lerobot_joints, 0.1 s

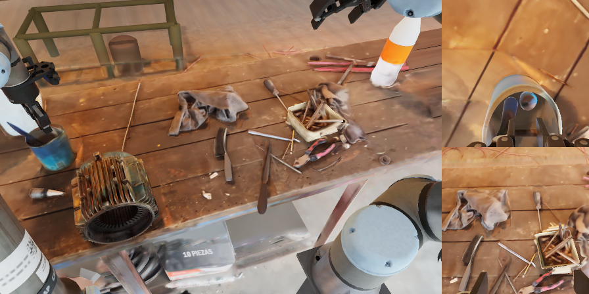R joints -72 -53 -111 -77 81 15, 376 -413 447, 52 0 -86, 0 -100 0, 88. L joints -81 -109 -97 -64 90 68, 605 305 137, 0 0 -100, -87 -50 1, 25. Camera -127 -3 715, 64 -21 -74, -30 -95 0
{"right_j1.pos": -72.0, "right_j2.pos": -52.7, "right_j3.pos": -110.8, "right_j4.pos": -76.6, "right_j5.pos": 80.9, "right_j6.pos": 15.2, "right_grip.pos": 100, "left_j1.pos": -81.4, "left_j2.pos": -109.3, "left_j3.pos": -96.8, "left_j4.pos": -64.1, "left_j5.pos": 90.1, "left_j6.pos": 68.4, "left_grip.pos": 28}

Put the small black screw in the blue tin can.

{"right_j1.pos": -72.0, "right_j2.pos": -52.7, "right_j3.pos": -110.8, "right_j4.pos": -76.6, "right_j5.pos": 80.9, "right_j6.pos": 15.2, "right_grip.pos": 100, "left_j1.pos": -81.4, "left_j2.pos": -109.5, "left_j3.pos": -97.4, "left_j4.pos": -63.3, "left_j5.pos": 90.1, "left_j6.pos": 68.4, "left_grip.pos": 48}
